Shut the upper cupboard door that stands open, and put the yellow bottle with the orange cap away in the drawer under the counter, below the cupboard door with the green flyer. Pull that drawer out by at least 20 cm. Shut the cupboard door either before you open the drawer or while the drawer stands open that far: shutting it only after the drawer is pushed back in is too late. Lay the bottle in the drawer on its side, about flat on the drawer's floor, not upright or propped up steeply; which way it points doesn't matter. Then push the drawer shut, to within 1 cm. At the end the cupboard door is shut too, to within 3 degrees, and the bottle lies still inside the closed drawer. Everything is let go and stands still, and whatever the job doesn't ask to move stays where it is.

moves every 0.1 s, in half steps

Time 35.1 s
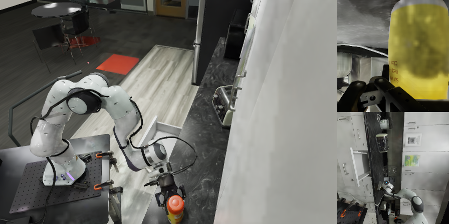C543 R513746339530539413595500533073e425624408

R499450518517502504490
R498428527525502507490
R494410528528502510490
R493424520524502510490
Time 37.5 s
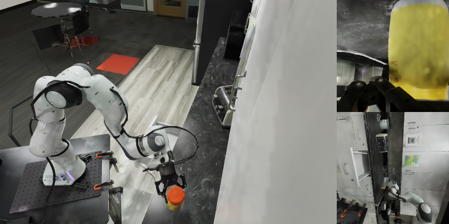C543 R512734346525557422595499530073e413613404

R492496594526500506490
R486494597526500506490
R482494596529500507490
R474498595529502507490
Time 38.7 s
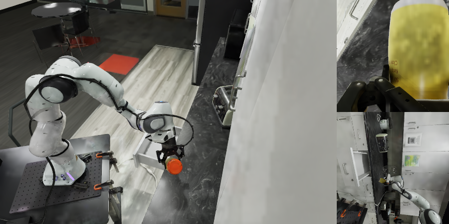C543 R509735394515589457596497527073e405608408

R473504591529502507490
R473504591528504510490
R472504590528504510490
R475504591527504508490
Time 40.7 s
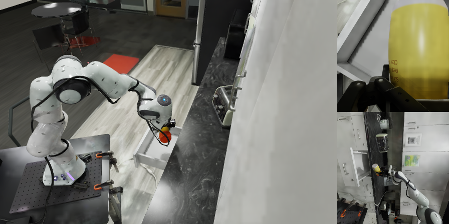C543 R496744465496595532598498520073e410611411

R468570580517504510490
R472582572512504508490
R476592566508504508490
R481600553505504507490
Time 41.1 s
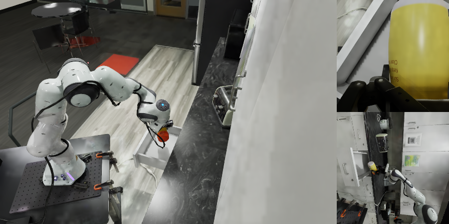C543 R492753475494593537598498520073e417616413

R484606546502504506490
R491608536502506506490
R494612528500506506490
R496612521500504506490
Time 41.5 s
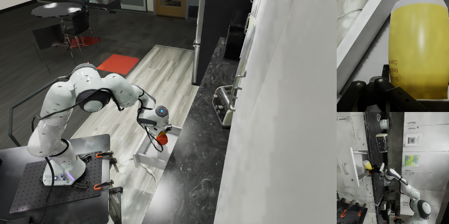C543 R490767478494592538598498519073e425624414

R498614516500504504490
R498616512
R498618510
R497616508498502505490
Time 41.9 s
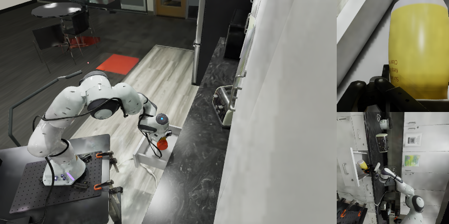C543 R491781479494592539598498519073e433634415

R495610509
R495592509
R495580509
R495568509
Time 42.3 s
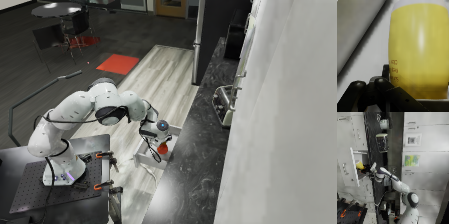C543 R491792479494592539598499519073e438643416

R494560507
R492554508
R490548506
R487538505
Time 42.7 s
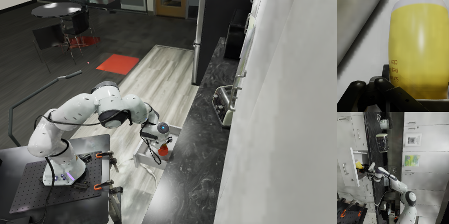C543 R492797479494592540598499518073e440647416

R486538504
R486538504
R486540502
R486542502
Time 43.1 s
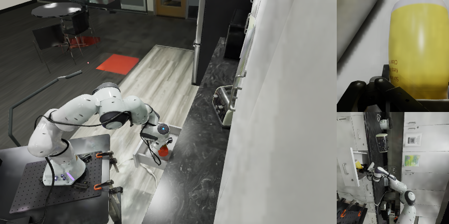C543 R492799480494592540598498518073e441649416

R486538502
R484532502
R484528504
R484524502
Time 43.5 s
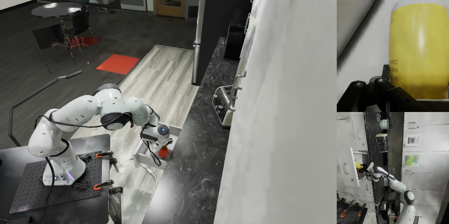C543 R492801480494591540598498518073e441651417

R484522502
R484522502
R486520502
R490514502
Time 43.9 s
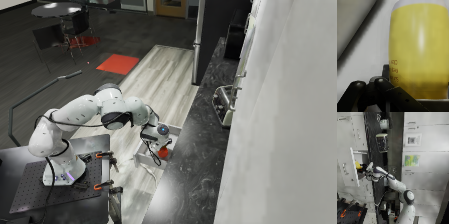C543 R491802480494592539598499519073e441651418

R492512501
R491512499
R491512499
R491512499
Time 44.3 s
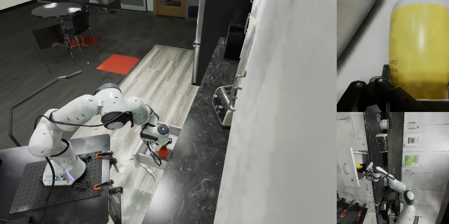C543 R491802480494592538598499519073e441651418

R491506499499504503515
R491500499499504503515
R491474499499502503515
R490448498499502503509
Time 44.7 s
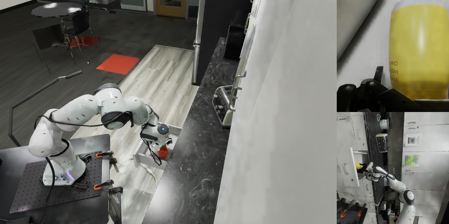C543 R492802481494592538598499519087e440650418

R488408496496498500500
R479376496491494499500
R458358498481486497500
R444350495473480492500
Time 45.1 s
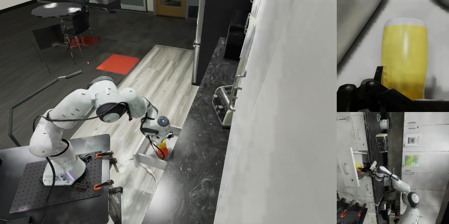C543 R494788483497593535597495523087e435640421

R427372496465474489500
R414394497462472486500
R407416495461470484500
R407432495460470482500
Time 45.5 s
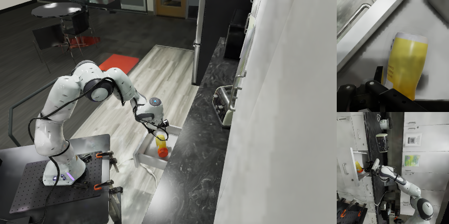C543 R486773488503598518591490540087e420625433

R410438492460470482500
R414440492460472482500
R424446488465476484500
R432450487469480487500
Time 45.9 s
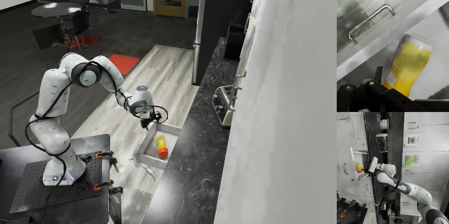C543 R476765492513599501581488557087e405619443

R451466477478488494500
R467480468487496499500
R480490463493500503500
R486496460495502504500
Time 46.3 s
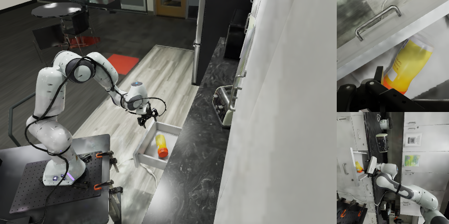C543 R473762493517598496578489561087e399616445

R485496465495502504500
R483496470496502506500
R484494476498502505500
R489494485
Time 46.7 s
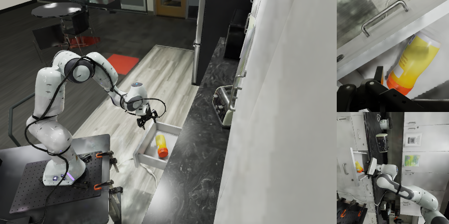C543 R472762489516599494579491561087e399616444

R493494494
R496498500
R497500503
R500504504
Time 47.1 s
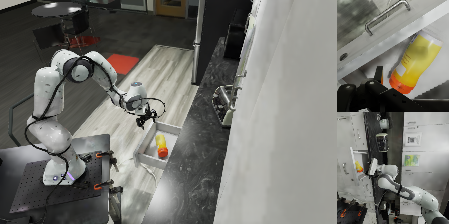C543 R471761488515599495579492560087e399614442

R502504504
R503504501
R503504501
R503504501
R503504501
R503504501
R503504501
R503504501
R503504501
R503502501
R503502503
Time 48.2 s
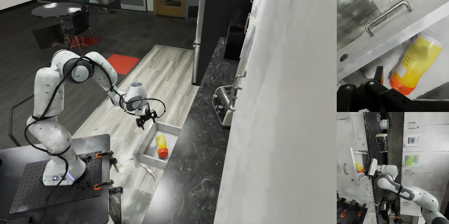C543 R471761488514599495579492561087e399614442

R503502503
R503502503
R503500503
R503500503
R503500503
R503500503
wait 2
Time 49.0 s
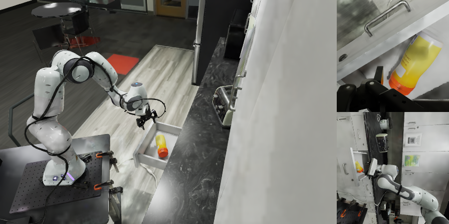C543 R471762489515599495579492561087e399615442

hold
hold
R476512510494496496460
R450524521491492493460
R428536530487488490460
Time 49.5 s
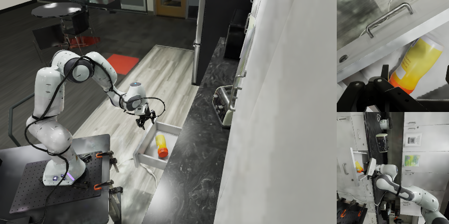C543 R469763490516598492577493564070e398616445

R414542533485490489460
R412544532486490488460
R416542528486490486460
R425546523488490486460
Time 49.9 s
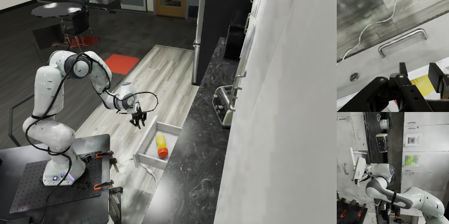C543 R455770496521597485571495570029e391619453

R430552520488488486466
R448566515485488485476
R465578510485486485486
R490590506484486483500
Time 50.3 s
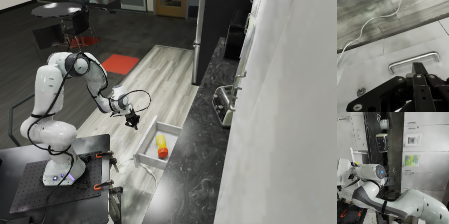C543 R445780498527594479565499576000e385625463

R509596505486486482500
R520600502486486482500
R526600504489486483500
R534590503492490486500
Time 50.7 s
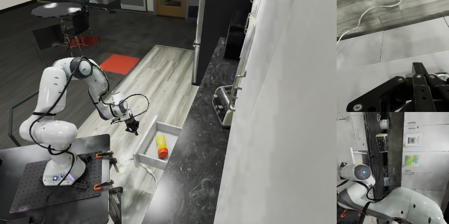C543 R446794497533590473559502581000e382637473

R540580503495492487500
R548556500500496489500
R549534499503498492500
R549516497504500494500
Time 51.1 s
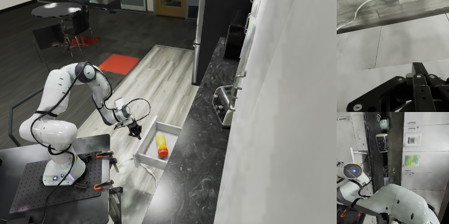C543 R451803496537588471557503582000e383647478

R547502498505500496500
R548496495
R549496493
R564496487
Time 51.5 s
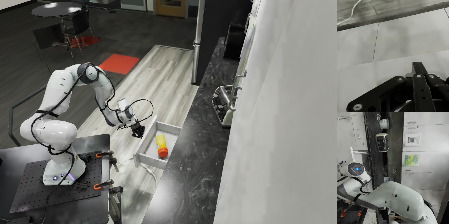C543 R457804494537588472558502581000e387649478

R582496479
R602496470
R615494465
R623492462
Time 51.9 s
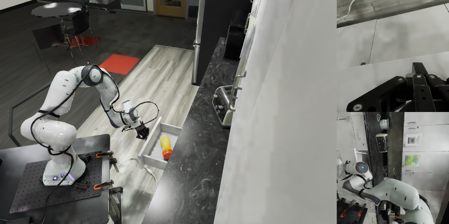C543 R467804491537589472558502581000e393651476

R624492464
R620492465
R616492467
R614492466
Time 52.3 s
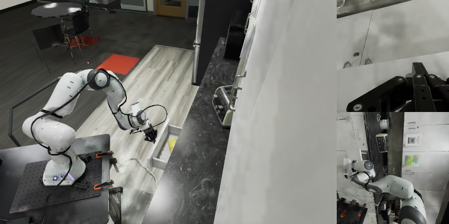C543 R482804485537589472558501581000e403653473

R613492468
R611492469
R611492469
R611492469
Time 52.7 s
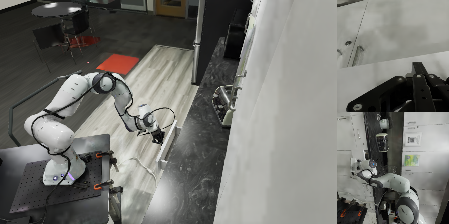C543 R496804480537589473558501582000e411656469

R607492471
R584494478
R575494482
R563492485
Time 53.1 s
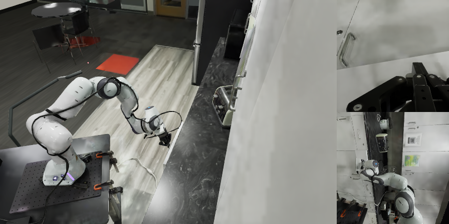C543 R507804476538589474557500582000e418659464

R556494488
R543494493
R541494494
R537494495
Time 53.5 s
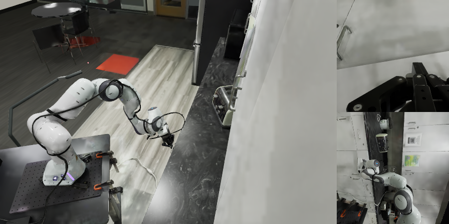C543 R512804474538589474557500582000e421661462

R535494496
R535492496
R533492495
R533492495
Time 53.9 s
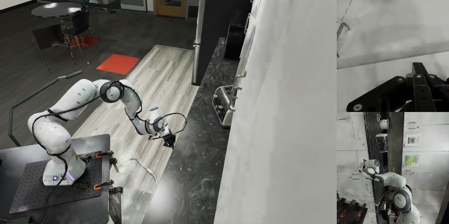C543 R515805474538589474557500582000e422662461

R533492495
R533492495
R527492497
R523492499
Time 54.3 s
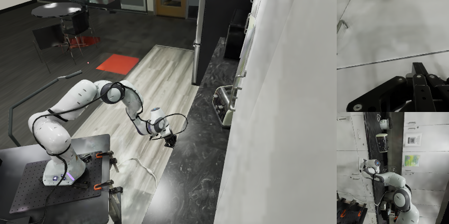C543 R516805473538589474557500582000e423662460

R521490498
R521490498
R521490498
R521490498
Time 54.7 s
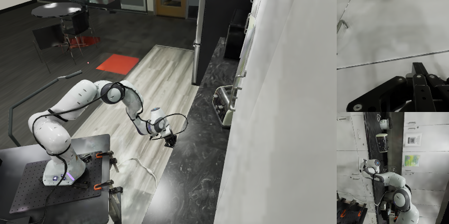C543 R516805473537589473557501582000e423662460

R521490498
R521490498
R521490498
R498488505499500498540
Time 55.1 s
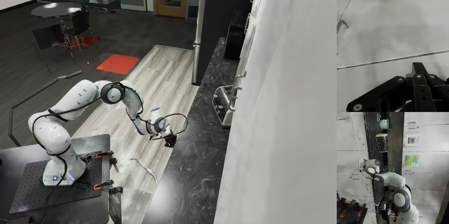C543 R516805473537589473557501582001e423662460

R474488511499500498540
R449474519499500498540
R429460523498500496540
R432460518499502498540
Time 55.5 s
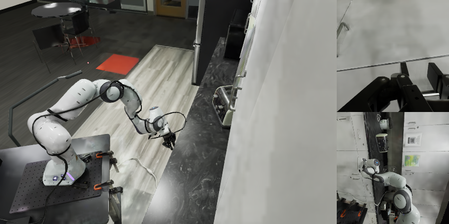C543 R513804476538588473556501583036e421661462

R423434517501502497540
R417410513502504499540
R424410505502504499537
R432418502502504499527
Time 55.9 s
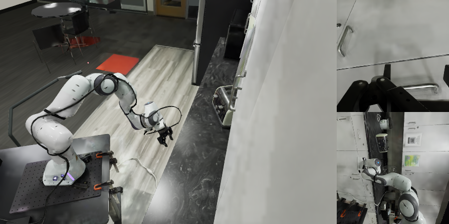C543 R506796480539588473555501584074e414653465

R445444493502506499518
R457464485500506500508
R467478483
R472484484
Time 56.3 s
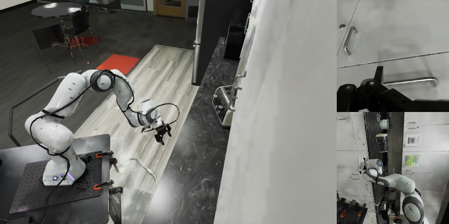C543 R503792480539588473555501583087e412648465

R475484487
R476484490
R480484493
R486486497
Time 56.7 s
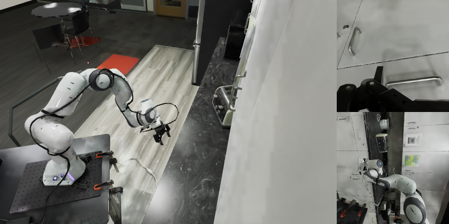C543 R501791479539588473557501582087e411647465

R490492498
R497496497
hold
R504504498
